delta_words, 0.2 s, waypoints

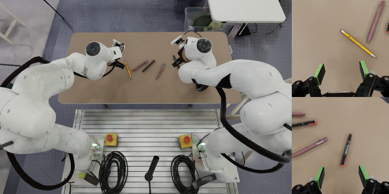R 209 920 653, -13 90 41, 80 -15 59, 74. L -200 936 636, 12 92 38, 89 7 -45, 74. Camera 1041, -1 92 40, 100 1 0

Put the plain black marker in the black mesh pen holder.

R left 4 down 6 away 24 tipnear 12 cw 6 tipright 4 close 17 L right 10 down 2 away 14 tipnear 10 ccw 9 tipleft 3 close 15
